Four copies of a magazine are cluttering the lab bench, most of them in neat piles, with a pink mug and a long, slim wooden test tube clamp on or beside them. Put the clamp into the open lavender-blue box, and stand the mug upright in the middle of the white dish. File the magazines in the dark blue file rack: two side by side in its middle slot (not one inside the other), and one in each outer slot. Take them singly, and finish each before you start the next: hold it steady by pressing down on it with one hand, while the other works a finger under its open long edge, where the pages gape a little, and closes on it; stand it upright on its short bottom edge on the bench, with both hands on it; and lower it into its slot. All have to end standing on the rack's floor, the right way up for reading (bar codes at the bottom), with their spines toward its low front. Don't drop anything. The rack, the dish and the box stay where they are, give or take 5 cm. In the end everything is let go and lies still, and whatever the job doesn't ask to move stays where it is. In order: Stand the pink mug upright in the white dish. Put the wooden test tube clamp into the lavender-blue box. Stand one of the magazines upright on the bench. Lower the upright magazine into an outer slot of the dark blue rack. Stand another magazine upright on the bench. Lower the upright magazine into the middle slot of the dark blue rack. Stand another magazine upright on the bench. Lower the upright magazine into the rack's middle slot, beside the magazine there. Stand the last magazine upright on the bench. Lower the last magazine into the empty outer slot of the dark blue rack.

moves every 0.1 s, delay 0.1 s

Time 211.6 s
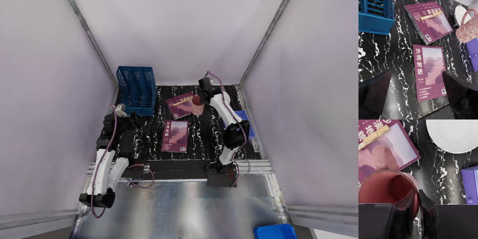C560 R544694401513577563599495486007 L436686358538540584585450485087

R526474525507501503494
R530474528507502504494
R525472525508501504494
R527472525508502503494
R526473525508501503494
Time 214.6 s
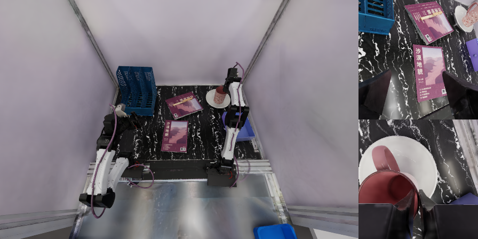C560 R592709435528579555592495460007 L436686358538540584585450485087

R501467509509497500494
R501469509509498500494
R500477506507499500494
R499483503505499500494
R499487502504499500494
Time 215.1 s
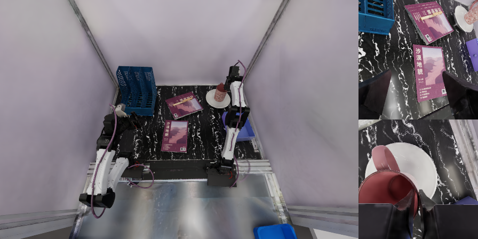C560 R592705437527576559592497462007 L436686358538540584585450485087

R499487502504500500494
R500487502504500499494
R501488501504501499494
R500488501503501499494
R500491500
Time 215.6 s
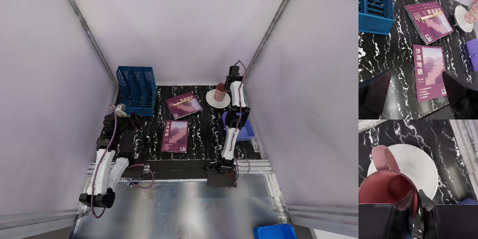C560 R592702438526575561593499462007 L436686358538540584585450485087

R500497499
R501502499
R501504499
R500504499
R500504499
R500504499
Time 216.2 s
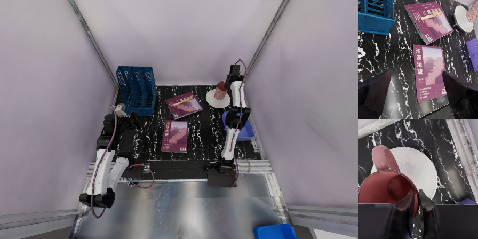C560 R592700438526574562593499462007 L436686358538540584585450485087

R500504499
R499504500
R499504500
R499504500
R500517504501500501494
R500528507503499501494
R500529508503499501494
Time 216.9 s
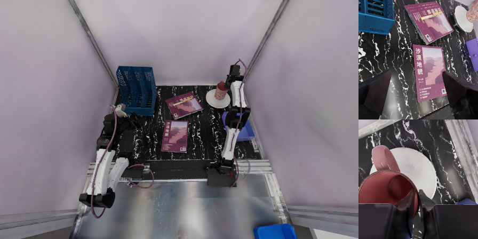C560 R593702438527573562592498462007 L436686358538540584585450485087

R499524506
R499512508505499500494
R499509508505499500494
R499508505503499501494
R499502504503499501494
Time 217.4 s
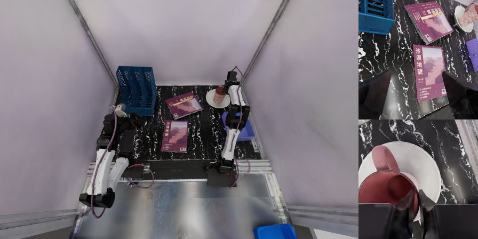C560 R593714438527574561592498462007 L436686358538540584585450485087

R498502502
R498505500
R498507498500499501494
R497505498
R498506498
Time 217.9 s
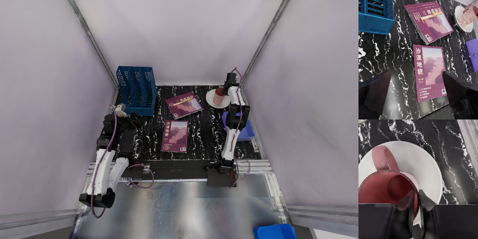C560 R593717438527574562592498462007 L436686358538540584585450485087

R498507498499499501494
R497507497
R498507498
R498506498
R498506498
R498506498
R498506498
R498506498
R497506498
R498506498
R498506498
R498506498
R499506498
R499506498
R499505498
R499505498
R499505498
R499505498
R499505498
R499505498
R499505498499500501534
R499505498499500501534
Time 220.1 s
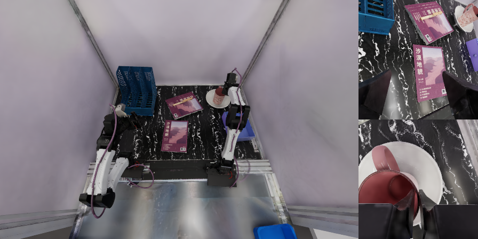C560 R593717438527573563592499462008 L436686358538540584585450485087

R499505498499500500529
R502503498
R503501499
R504499500
R503498500
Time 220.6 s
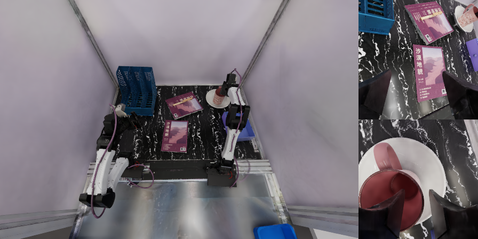C560 R591718438524574562593500463040 L436686358538540584585450485087

R501479491498502499500
R498459483495502499500
R489439485499504500500
R481419494507507500500
R467435497509509501500
R455454496508510502500
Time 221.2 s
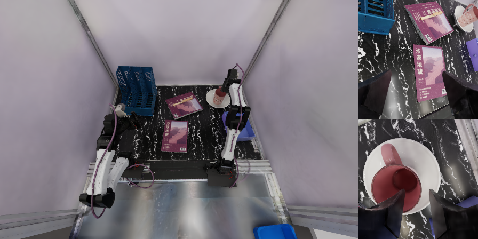C560 R590707435527575560592499460040 L436686358538540584585450485087

R451470496507510502500
R467479497506509502500
R472479499507510502500
R472479499507510502500
R466479499508511502500
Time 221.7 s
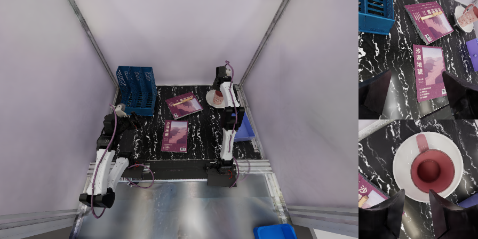C560 R572702435529573561589503454040 L436686358538540584585450485087

R471479500507508501500
R465482502508508501500
R467486503509509502500
R464490504509510502500
R473492504507509501500
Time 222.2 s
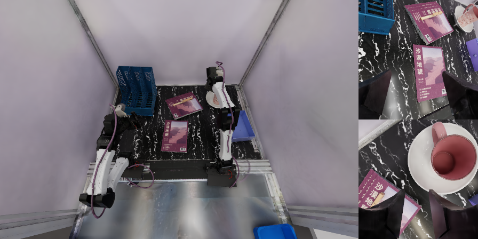C560 R558701434532571563585507448040 L436686358538540584585450485087

R470500505507508501500
R470507507507508501500
R466516508506509502500
R473517508505508501500
R471525507503507501500
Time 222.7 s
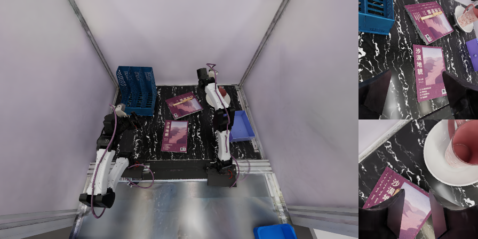C560 R545701434534567566582513444040 L436686358538540584585450485087

R472526507504508501500
R469527507505509501500
R475522507505507500500
R473525506504507500500
R473525507505508501500
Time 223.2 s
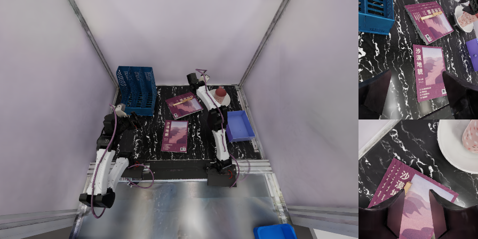C560 R532710434536567565579515441040 L436686358538540584585450485087

R472527507506508501500
R476521508505507501500
R476516507505506500500
R481511508505505500500
R485509506504505499500
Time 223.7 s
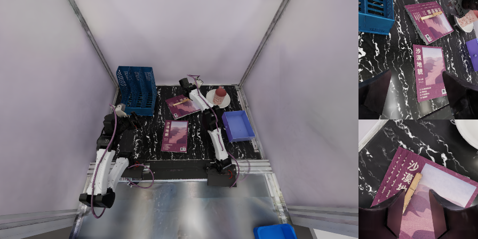C560 R522720435537566565576518438040 L436686358538540584585450485087

R487511503502504498500
R489511503502503498500
R492510501501503498500
R494510500501503498500
R495509501501503498500
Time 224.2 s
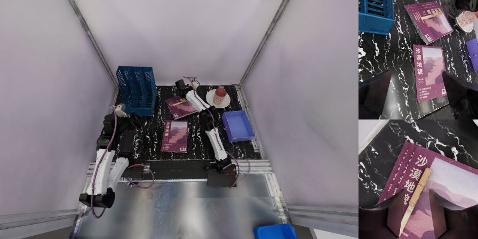C560 R516723436538565566575521437040 L436686358538540584585450485087

R494509501501503497500
R493508502501502497500
R495507501501502497500
R498505500500502497500
R501503500500502497500
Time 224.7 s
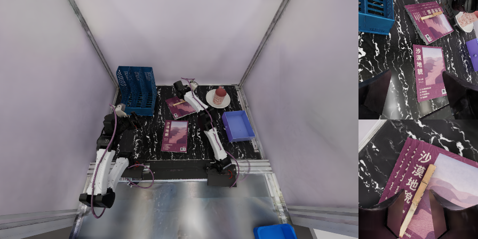C560 R514725436538565566574521437040 L436686358538540584585450485087

R502503500500502497500
R502504500500502497500
R502504500500502497500
R502504500500502497500
R501502499
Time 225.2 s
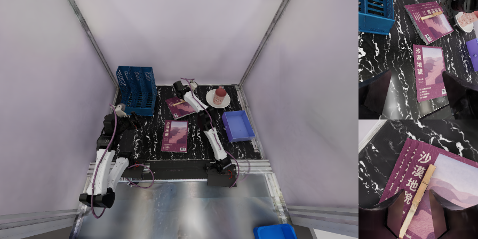C560 R514725436540564566574521436040 L436686358538540584585450485087

hold
hold
R500498501
hold
hold
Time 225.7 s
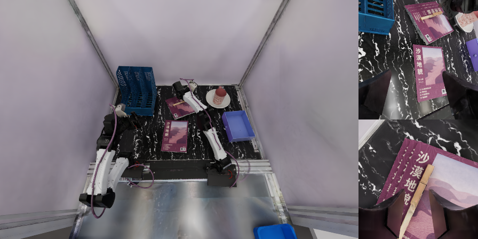C560 R514726436541563565573519435040 L436686358538540584585450485087

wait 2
R499509502501501501500
R499516503502502502500
R499517503
R500524502
R500525500
R501523500
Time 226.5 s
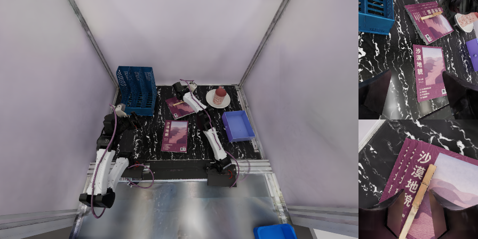C560 R514728437541563566572522434040 L436686358538540584585450485087

R501523499499500499500
R501521499
R501521499
R502522497
R502520497
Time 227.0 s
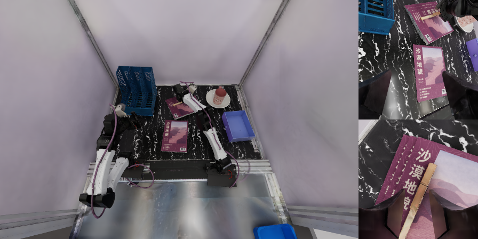C560 R514732437541562566572522434040 L436686358538540584585450485087

R502519497498500498500
R502515498
R501513498
R501511498
R501509498
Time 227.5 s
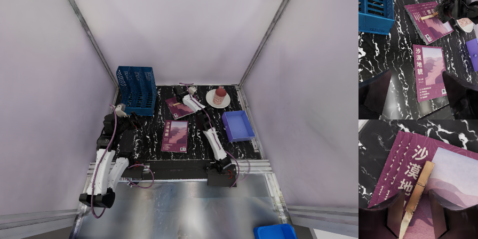C560 R514736436542563566572521434040 L436686358538540584585450485087

R501508498
R501508498499500500460
R501508498498500499460
R500507498498499500474
R501508495497499499484
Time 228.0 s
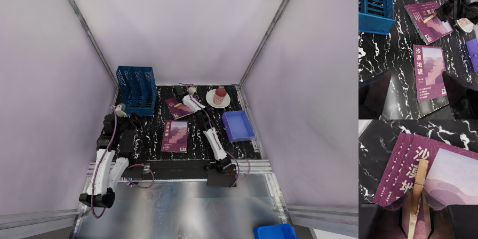C560 R514736437542562566571523434017 L436686358538540584585450485087

R501508496497499499484
R501507496497499499484
R501507496496499499490
R501507496497499499490
R501506496497499499490
R501506496497499499490
R501506496497499499490
R501506496497499499490
R501506496497499499490
R501506496497499500490
R501505497
R500505497
R500505497
R499505497
R500505497
R499505497
R499505497
R499505497
R500505497
R500505497
R503483494497498500490
R507461491496497500490
R521451482495493500490
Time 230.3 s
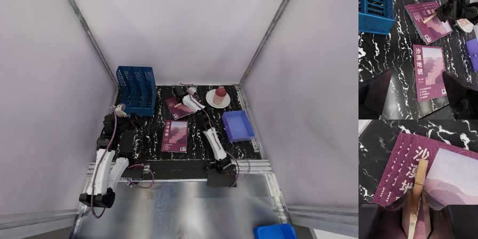C560 R514736437542562566572522434017 L436686358538540584585450485087

R535442473495490501490
R544439473499492502485
R544435484504494504487
R535433498511495507488
R518439508514496507488
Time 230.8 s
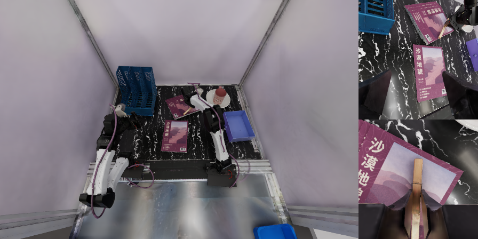C560 R530733421540573555579503438013 L436686358538540584585450485087

R517440507515496507490
R519438508515496507490
R527438501514497507490
R523437508516498507490
R524436509517498506490
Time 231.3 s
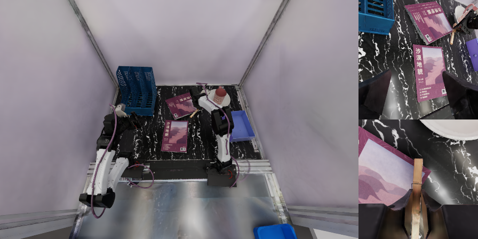C560 R541728412535578552583500444013 L436686358538540584585450485087

R524439508516497506490
R529443502514496505490
R524445507515498505490
R525444507516497504490
R525445505516495504490
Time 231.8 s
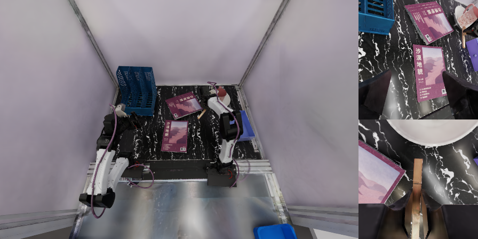C560 R552722406531580551585501447013 L436686358538540584585450485087

R532447500515494503490
R526448506517497503490
R527447509518496502490
R527450509518494501490
R534452504517493501490
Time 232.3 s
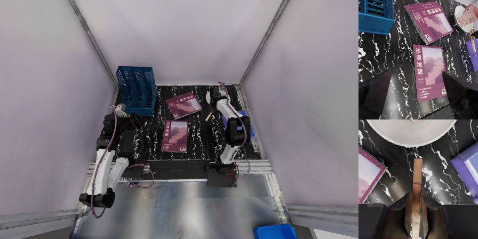C560 R563718399526582551588501453013 L436686358538540584585450485087

R529452509518495501490
R530452511520494499490
R530454511520492498490
R537458507520491497490
R531457512520494498490
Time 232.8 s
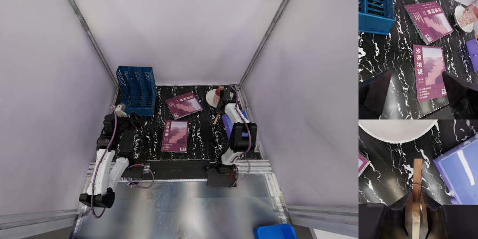C560 R577717391520583552592502461013 L436686358538540584585450485087

R532458514522494496490
R532461515522492495490
R539466510522492494490
R537463513521495494490
R537465515522494493490
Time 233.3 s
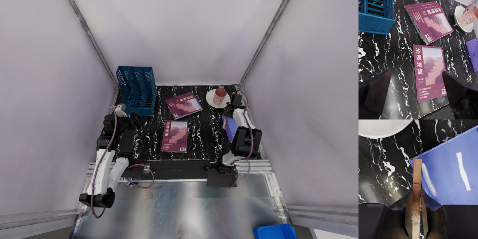C560 R588719386517582555594503466013 L436686358538540584585450485087

R536466516523492492490
R540471513523491491490
R539469513522493491490
R535466518522493490490
R530463521522493490490
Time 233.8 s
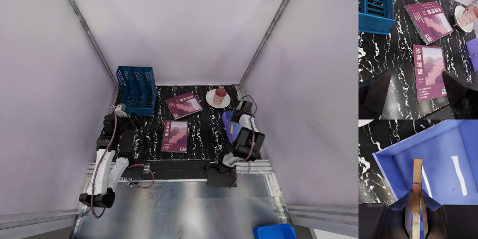C560 R600724380513580559596504473013 L436686358538540584585450485087

R529464521522494490490
R529464519520495491490
R526464520519496491490
R524463521519497491490
R522466521518498491490
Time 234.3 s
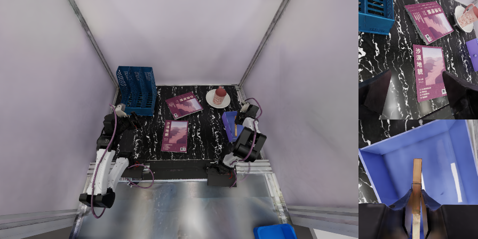C560 R606725379510576564598504480013 L436686358538540584585450485087

R521468520517498492490
R521467520516499492490
R522467520516499492490
R521468520515499492490
R518469520514500492490
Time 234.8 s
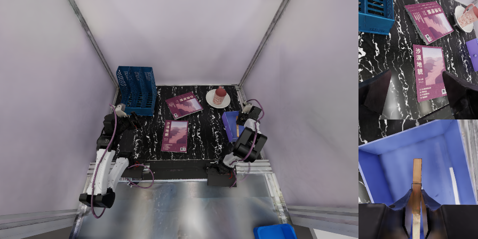C560 R609726378509574566598503483013 L436686358538540584585450485087

R516470520514500492490
R515470521514501493490
R515470521514501493490
R515468521514501493490
R515468521514502493490
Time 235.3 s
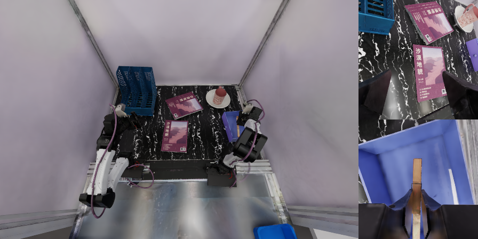C560 R610726378509573567599503484013 L436686358538540584585450485087

R514470519513502494490
R513472517511502494490
R510475514509501495490
R507478511507501496490
R506482509506501497490
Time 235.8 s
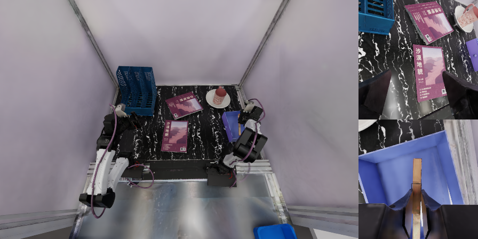C560 R612722382512568572599500484013 L436686358538540584585450485087

R504488506504501499490
R501496502
R499502499
R499504498
R499504498
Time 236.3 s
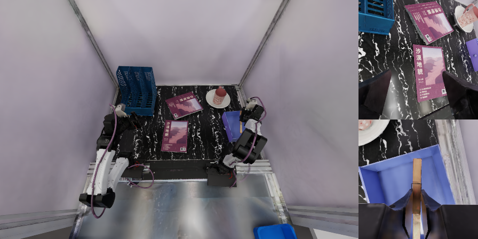C560 R614718384514563576598499483012 L436686358538540584585450485087

R499504498
R499503498
R499504498
R499503498
R499503499
R499503499
R502517502501500499490
R504532506503500497490
R505535507503500497490
R502546503
R501540501500500499490
R501535501
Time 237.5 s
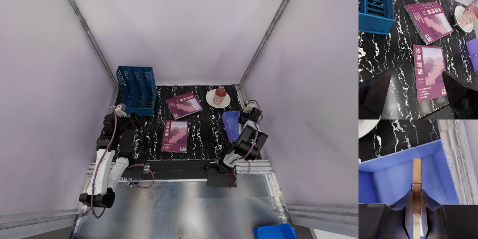C560 R614727385515563577598498482012 L436686358538540584585450485087

R500532500
R499526499
R498523497499500500490
R497520497
R497520495
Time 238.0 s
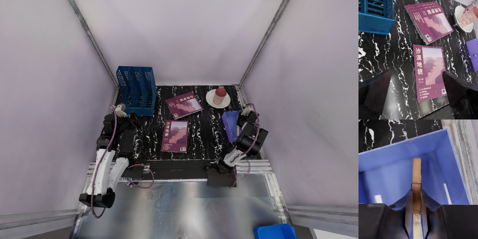C560 R615734386515562577598498482012 L436686358538540584585450485087

R495522493497500501490
R494523492496500502490
R495522493496500502490
R495522492496499502490
R495520493497499501490
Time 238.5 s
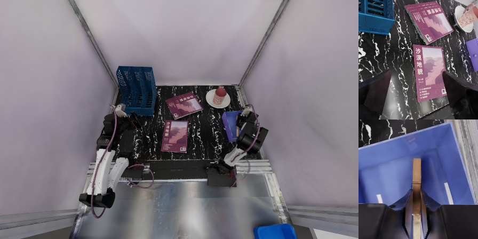C560 R615738385515563577598499482012 L436686358538540584585450485087

R495517493
R495515493
R495515493
R495515493
R495515493
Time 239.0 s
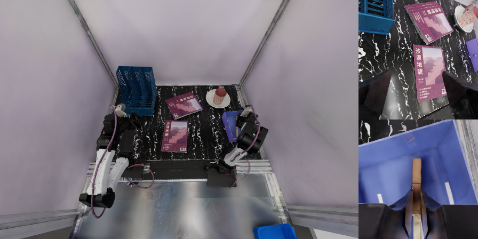C560 R614739385514563577598499483012 L436686358538540584585450485087

R496514493497500501490
R496513493497500501490
R496510493496500502490
R497507494497500501490
R497507494496500501490
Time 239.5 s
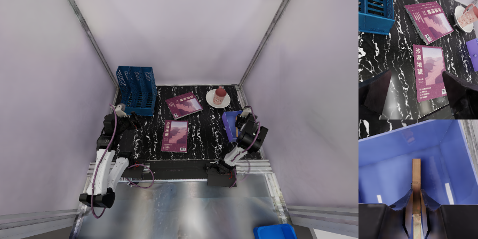C560 R614740385514562577598499483012 L436686358538540584585450485087

R497507494496500501490
R497507494496500501490
R497507494496500501490
R497507494496500501490
R497507494496500501490
R497507494496500501490
R497507494497500501490
R497507495497500502490
R497507495497500502514 L508509499500507505491
R497507495497500502513 L515518498500514510491
R494492491495500503512 L519525497501518513485
R494472491495500504500 L521529498501520514491
R494463490494501504500 L517524498502518513494
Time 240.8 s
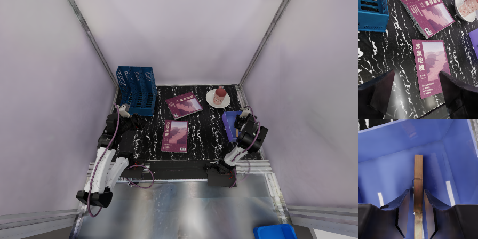C560 R613742383513565575599500484024 L440690357543544579586455477073

R496449495497501503500 L516519500503517512491
R503436507503501500500 L516517500504517511491
R509423517508501496500 L518518499504518511493
R512431521511501494500 L513514499503514508500
R512442521512501494500 L510509499503510506500
